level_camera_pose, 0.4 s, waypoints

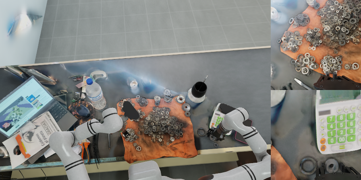R 409 1116 294, 0 100 0, 88 0 -47, 45. L -83 1040 308, 7 99 14, 60 7 -80, 15. Camera 1128, -2 88 47, 100 2 0
R602779323500600500588500453045 L479760327507599514560507420015

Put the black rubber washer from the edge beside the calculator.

R599770326500600500591500459045 L479760327507599514560507420016
